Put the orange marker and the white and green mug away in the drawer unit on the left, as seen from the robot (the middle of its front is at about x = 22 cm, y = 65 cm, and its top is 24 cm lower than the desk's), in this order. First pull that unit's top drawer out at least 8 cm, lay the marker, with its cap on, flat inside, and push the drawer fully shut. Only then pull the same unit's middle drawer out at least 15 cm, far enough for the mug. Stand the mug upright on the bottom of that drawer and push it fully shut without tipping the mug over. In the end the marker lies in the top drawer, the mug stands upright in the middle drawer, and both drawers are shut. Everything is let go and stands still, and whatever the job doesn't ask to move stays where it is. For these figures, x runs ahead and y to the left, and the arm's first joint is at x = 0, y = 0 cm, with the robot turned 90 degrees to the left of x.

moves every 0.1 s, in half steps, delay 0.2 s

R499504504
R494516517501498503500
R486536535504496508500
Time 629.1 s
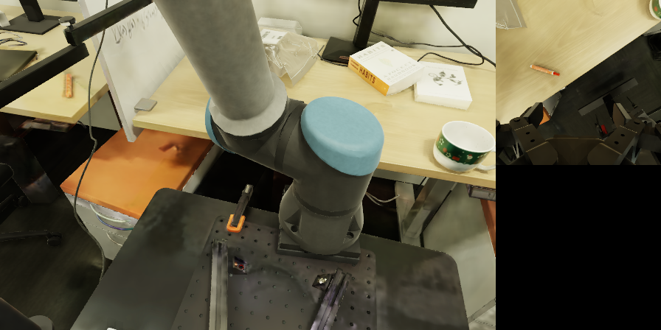C545 R547550423498600501565502424085

R477558551504494512500
R464578564505492516500
R453596573506490521500
R436612578509488524500
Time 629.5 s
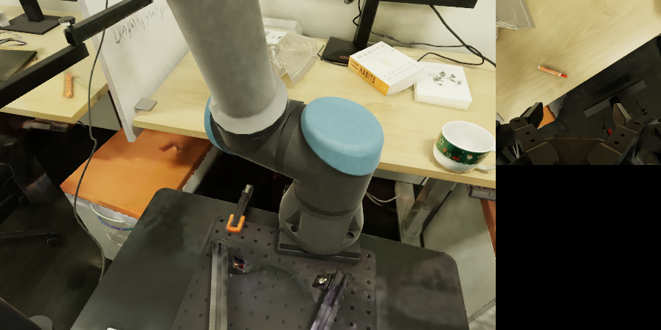C545 R544558431493600504567508426085

R422624575508486526500
R405634570509486528500
R392642557506484532500
R379644542508484534500
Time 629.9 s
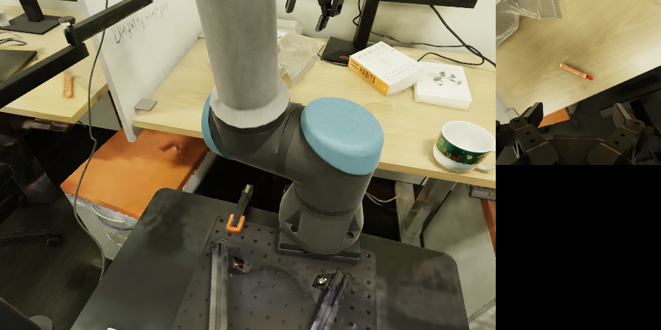C545 R529582447474596509570526434085

R368644523508484534500
R358638501508484534500
R353632479505484535500
R350620456503482537500
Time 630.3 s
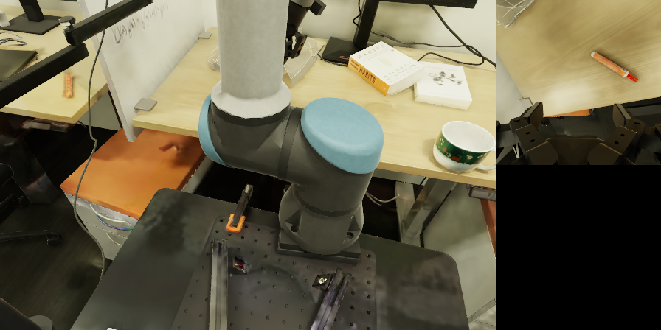C545 R505607452453588511569544443085

R352606438503484537500
R358590421503484537500
R367572407501486534500
R377556396499486534500
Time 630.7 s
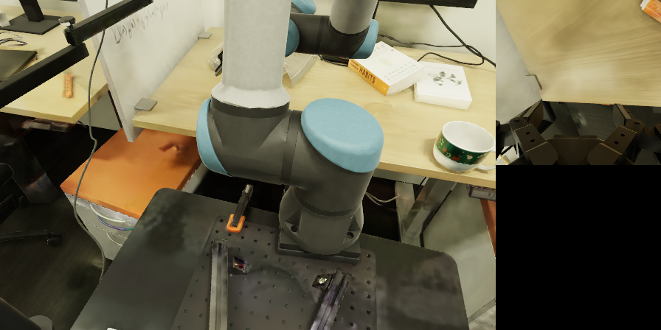C545 R482624444436576508563559450085

R389540391498486531500
R404528390499488529500
R419516395497488527500
R432506401498490525500
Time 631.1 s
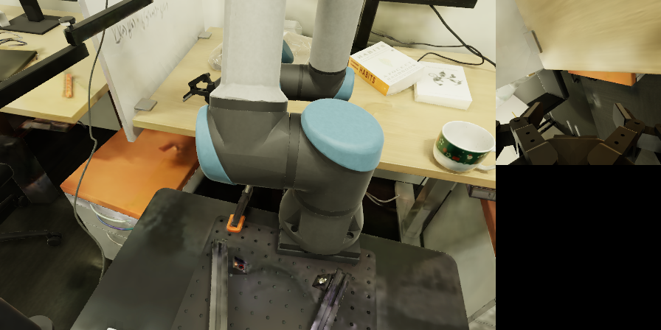C545 R460632424420560502553573456085

R444500414497492520500
R457496427497494516500
R470496444496496511500
R483496463497496508500
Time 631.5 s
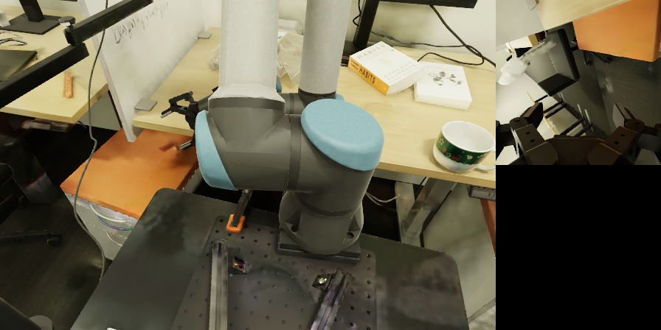C545 R451632411414550498546578458085

R492498480
R497498491
R498500493
R498500493
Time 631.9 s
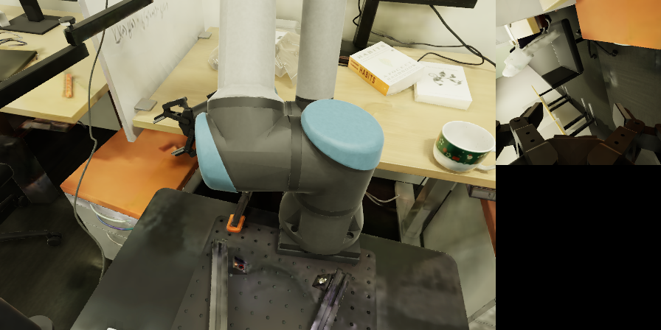C545 R449632407412548497545579459085

R498500493
R498498493
R499500496
hold
hold
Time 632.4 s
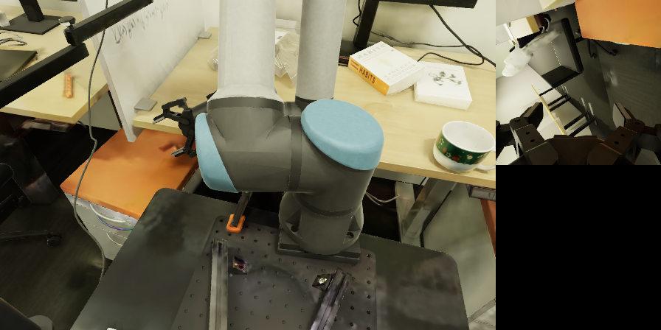C545 R448632407412547496545579458085

hold
R499502502
R497506508507498498500
R494516517514496496500
R491524528521494494500
R488534536527494494500
R484540541534492494500
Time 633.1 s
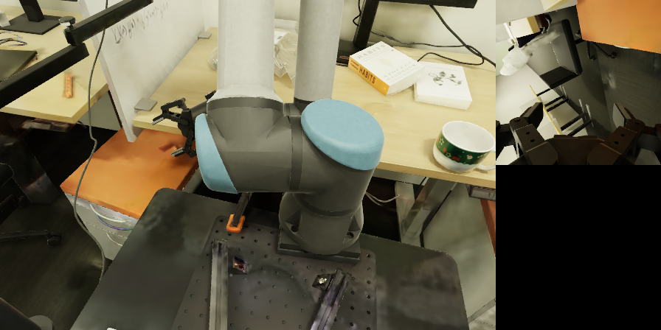C545 R447634409413549498547581465085

R482546542538492494500
R477548545542490493500
R473550542547492492500
R469552536548492495500
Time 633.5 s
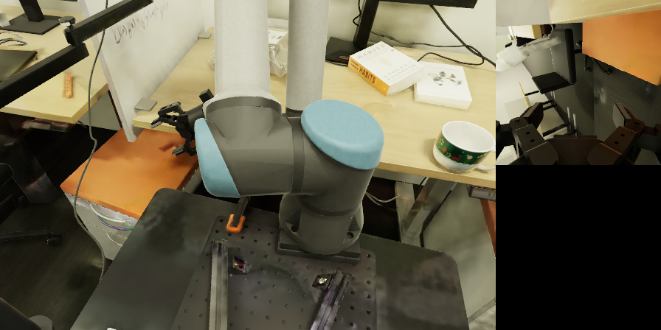C545 R443643417415552507552585491085

R467550529550492496500
R468548521549492497500
R466546512551492498500
R468544502549494499500
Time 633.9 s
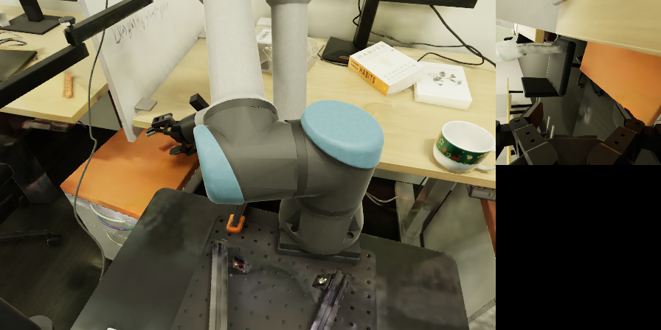C545 R438650422416551517554583517085

R471538492548494501500
R474534483545496504500
R478528478540496505500
R482524473536498506500
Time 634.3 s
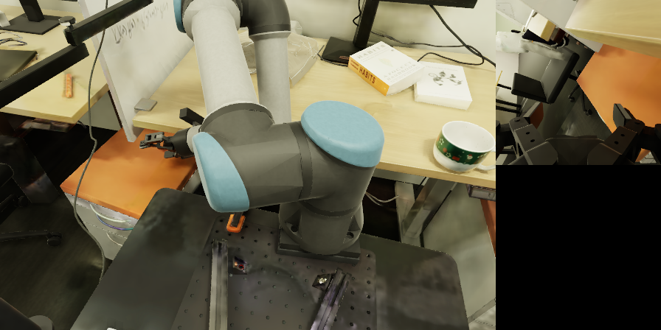C545 R432658420414542530551573546085

R486520472532498504500
R490516473526498504500
R494512481520498503500
R497508489512500502500
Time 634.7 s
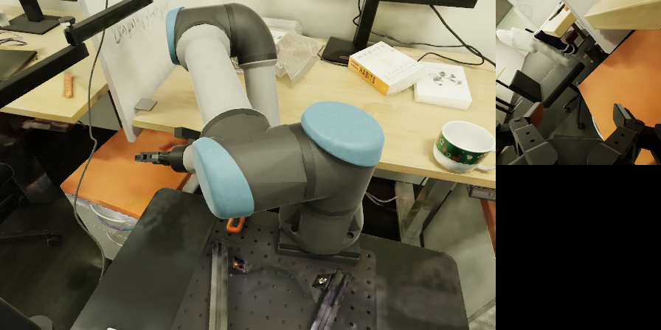C545 R430661415412533536548564560085

R499506496
hold
hold
hold
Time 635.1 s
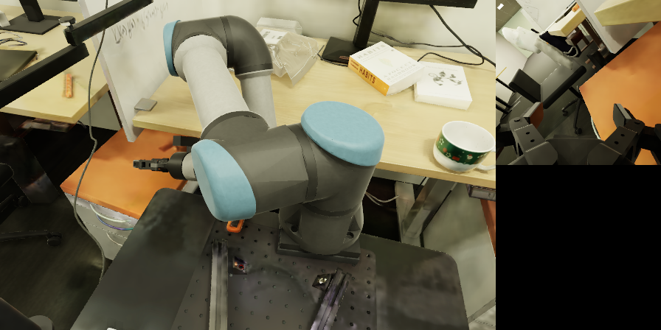C545 R429661414412531537548562562085

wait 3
R497504501
R491516503506500496500
R478534508512500489500
R467552510518500483500
R456566513522500478500
R444574511527500475500
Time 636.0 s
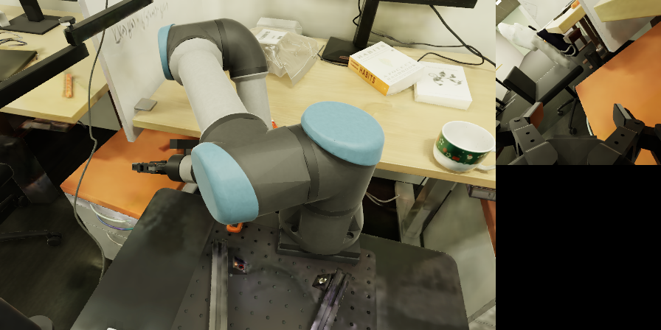C545 R426667416414533539551555566085

R434580508533498471500
R425582503535498470500
R419582496539498466500
R413576488541498465500
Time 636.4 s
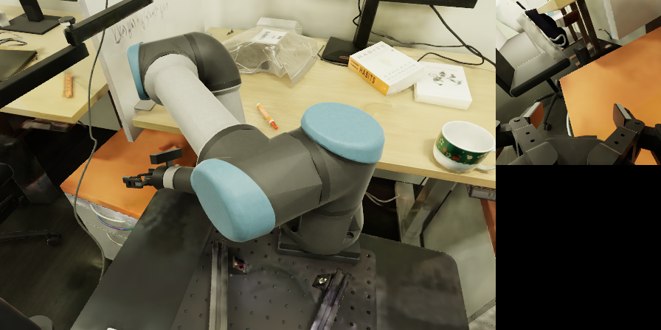C545 R413682417421540547559528576085

R410570479544498464500
R408560467544498464500
R410550455543498466500
R413538446542498468500
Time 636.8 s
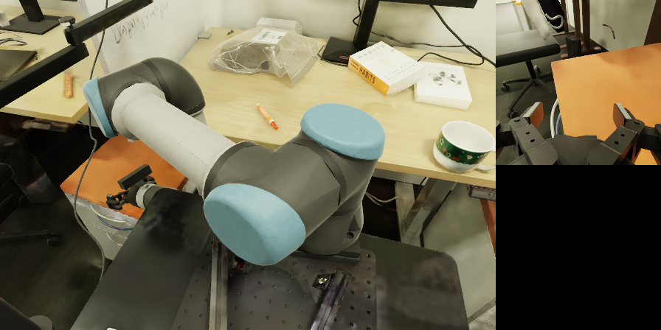C545 R396694413430542558561492579085

R422530438540498469500
R429522434537498472500
R439514431534498475500
R448508434530500478500
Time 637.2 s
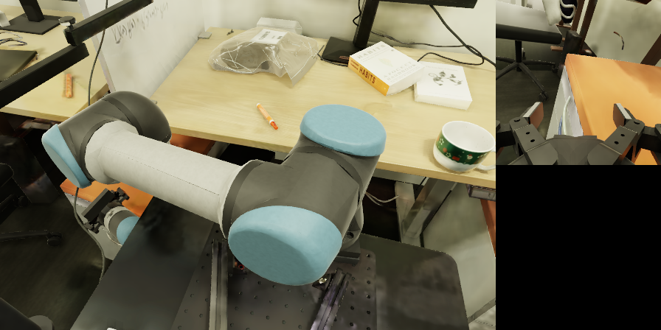C545 R382699402437539567555462574085

R461504441525500483500
R473502455517500487500
R484502472509500492500
R494502487
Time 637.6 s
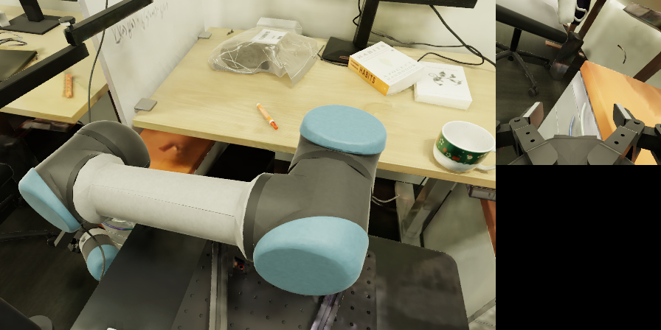C545 R375700392440535572551447568085

hold
hold
hold
hold
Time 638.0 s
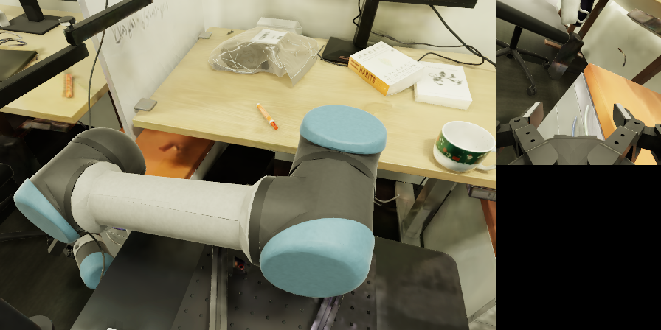C545 R374700391441535573550445567085

R499504502499500497500
R498514506498502493500
R496528511495506484500
R494540517493510477500
R495548522492514472500
R494550523492516468500
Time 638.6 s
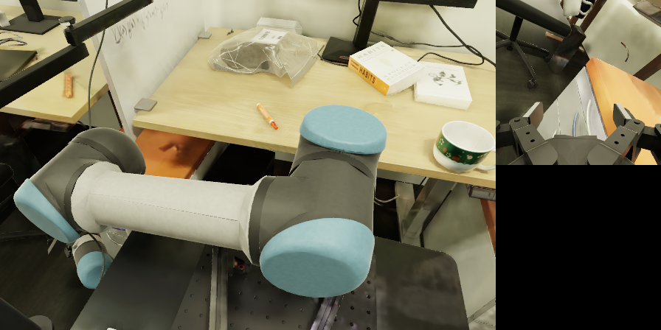C545 R374707393449544574546442567085

R499550523493516464500
R503546522494516462500
R506540519496516463500
R509532518497516463500
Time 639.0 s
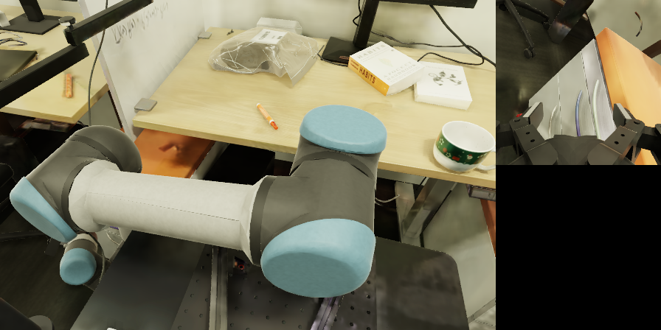C545 R375717397469557576538434565085

R509524516499514464500
R510516514500512468500
R507508511501510473500
R504502508500506481500
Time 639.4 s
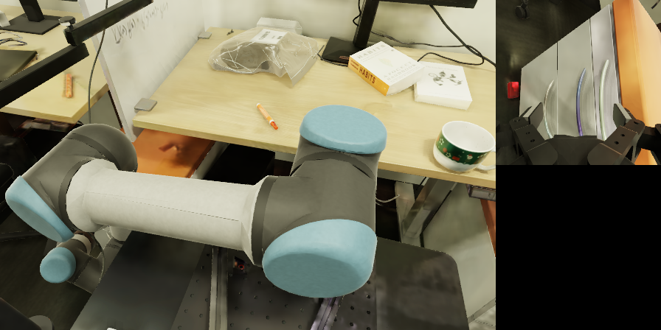C545 R378723399487563577528428563085

R500496506500504487500
R494492504
R492490504
R491490503
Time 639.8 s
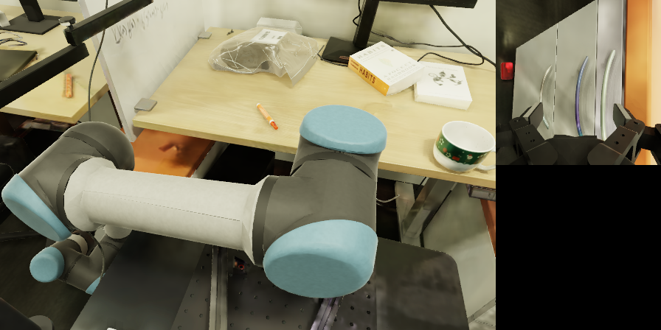C545 R380725399497564577523426563085

R492490504
R492490504
R495494503
R497498501
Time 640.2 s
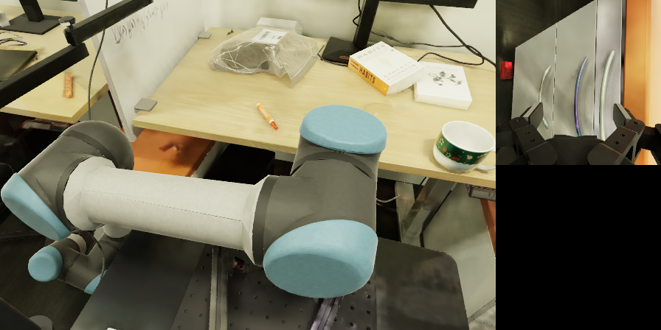C545 R379724400496564577523426563085

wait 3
R501508509
R503516518
R504522525
R506520519
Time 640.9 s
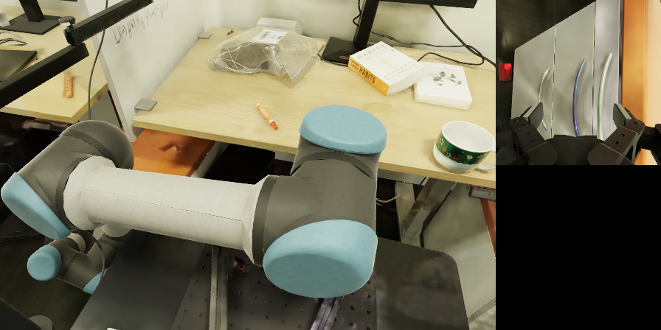C545 R378724401496563577523426562085

R509522518
R511524516
R513524517
R513520513
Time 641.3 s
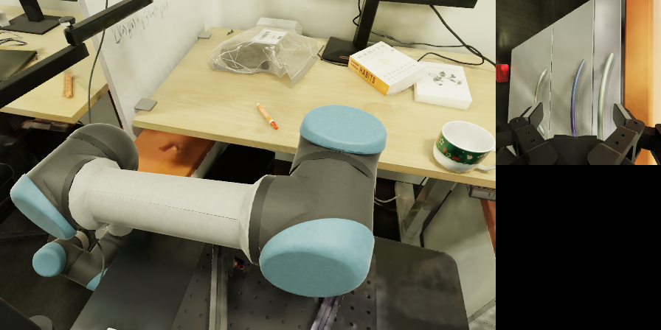C545 R379727405496563577524425562085

R510516508
R509516505
R506512500
R505510497
